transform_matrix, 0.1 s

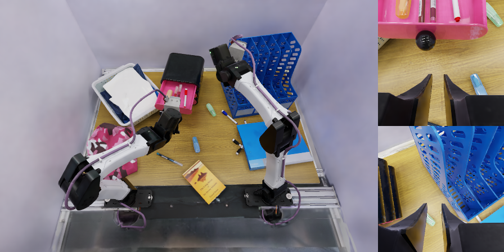R 480 -143 273, 77 -33 -54, -39 -92 0, 20. L 304 106 161, 83 -16 -53, -19 -98 1, 17. Camera -170 42 962, 49 0 -87, -1 -100 0
right matrix: 0.496 -0.395 0.773 0.480 -0.215 -0.919 -0.331 -0.143 0.841 -0.002 -0.541 0.273; gripper: 0.020
left matrix: 0.518 -0.187 0.834 0.304 -0.091 -0.982 -0.163 0.106 0.850 0.008 -0.526 0.161; gripper: 0.017

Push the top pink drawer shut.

left matrix: 0.511 -0.199 0.836 0.323 -0.093 -0.980 -0.177 0.076 0.854 0.013 -0.520 0.165; gripper: 0.016
